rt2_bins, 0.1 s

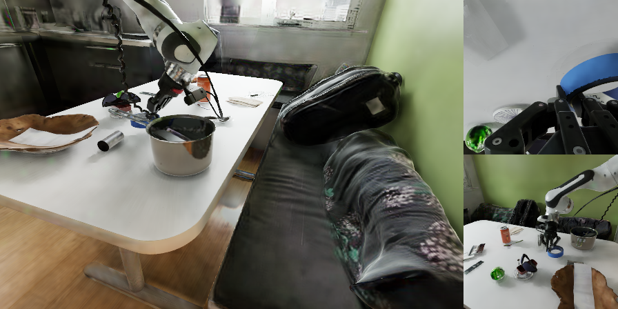R 661 181 48, -34 49 -80, -88 -47 9, 14. Camera 274 -516 337, 67 55 -50, 66 -75 6

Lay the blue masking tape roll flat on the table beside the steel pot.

0 128 129 125 128 129 127 255
